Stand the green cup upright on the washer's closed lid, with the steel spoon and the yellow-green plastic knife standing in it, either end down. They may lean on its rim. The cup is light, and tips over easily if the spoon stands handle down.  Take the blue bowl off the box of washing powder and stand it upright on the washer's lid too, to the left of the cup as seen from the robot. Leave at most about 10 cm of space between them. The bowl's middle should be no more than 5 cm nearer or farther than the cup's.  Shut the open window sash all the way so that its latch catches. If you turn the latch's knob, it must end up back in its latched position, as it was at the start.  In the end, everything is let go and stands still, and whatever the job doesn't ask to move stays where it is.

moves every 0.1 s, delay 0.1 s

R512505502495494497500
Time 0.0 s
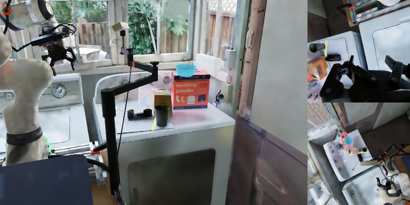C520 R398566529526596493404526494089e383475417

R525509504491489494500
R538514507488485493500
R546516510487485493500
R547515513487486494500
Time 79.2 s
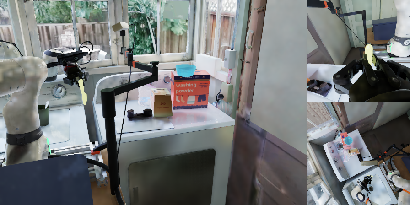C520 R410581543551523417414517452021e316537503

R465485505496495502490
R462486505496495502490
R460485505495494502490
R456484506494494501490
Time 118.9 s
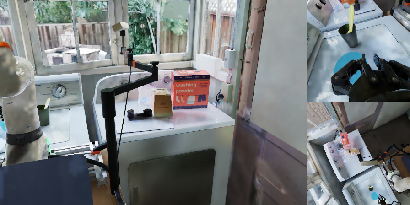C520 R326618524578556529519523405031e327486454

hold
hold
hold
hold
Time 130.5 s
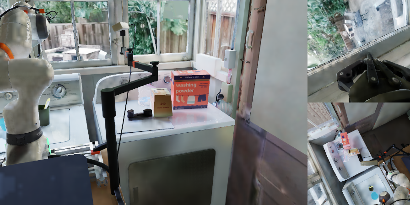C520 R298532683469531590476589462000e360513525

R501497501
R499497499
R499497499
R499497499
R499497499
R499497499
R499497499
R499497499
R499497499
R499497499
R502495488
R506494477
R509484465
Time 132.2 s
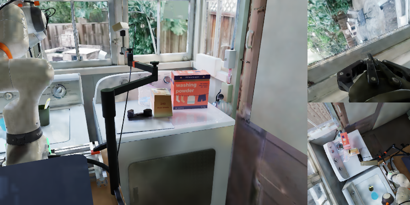C520 R298525677469526591477591466000e358505520

R519489460495501502500
R515501470495501502500
R512508478496500502500
R509508481497500501500
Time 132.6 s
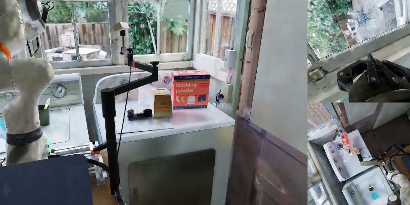C520 R301518670469528591477591465000e359494513

R507505483497500502500
R507505485
R506508488497501500500
R505512492
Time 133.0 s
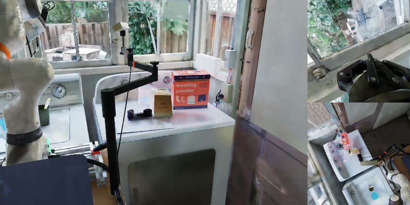C520 R302517667469527591475590465000e360492510

R503515496
R500513499
R500508501
R499503503
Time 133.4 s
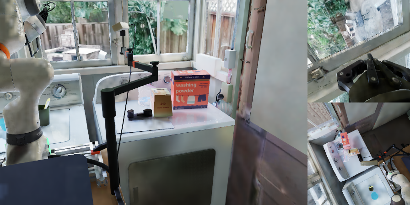C520 R304520665469530590475589462000e360490508

R499499503
R498498503
R498498503
R498498503
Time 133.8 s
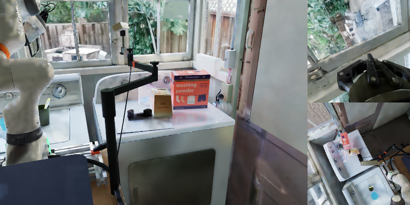C520 R304520665469530590475589462000e360490508

R499498504
R499498504
R499499504
R500500503
R500501503
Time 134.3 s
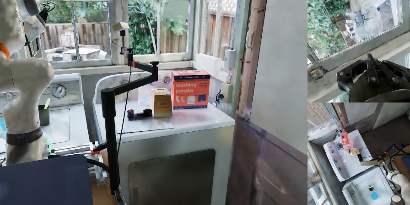C520 R303520665469530590475589462000e360490508

R500501502500500500540
R500501502500500500540
R501500501500500500540
R501500501500500500540
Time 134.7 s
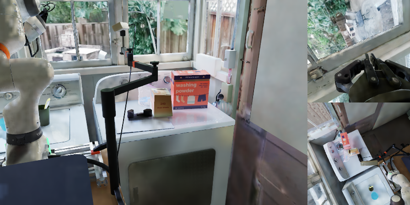C520 R303520666469529590476589463017e360491509

R501500500500500500540
R501500500500500500540
R500500499500500500540
R500500499500500500540
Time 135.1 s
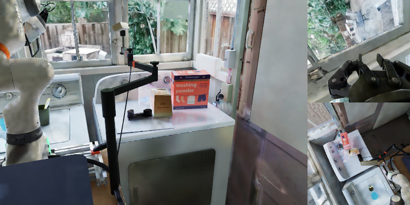C520 R303520666469529591476590463052e360491509

R500500499500500500532
R500500499500500500523
R500500499500500500514
R500500499500500500505
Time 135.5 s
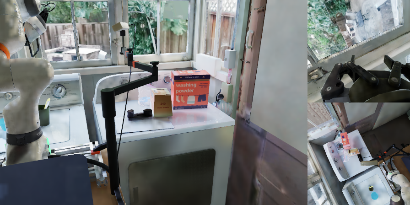C520 R303520666469529591476590463086e360491509

hold
hold
hold
hold
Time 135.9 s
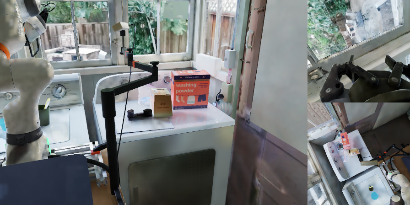C520 R303520666469529591476590463089e360491509

hold
hold
hold
hold
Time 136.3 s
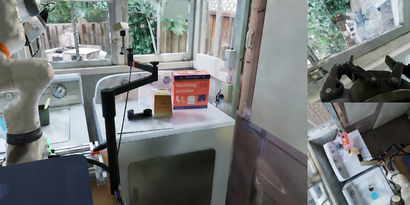C520 R303520666469529591476590463089e360491509

hold
hold
hold
hold
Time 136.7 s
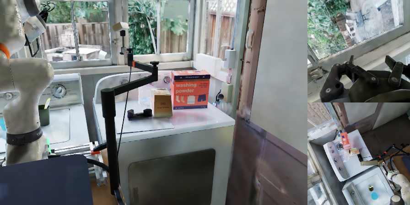C520 R303520666469529591476590463089e360491509

done
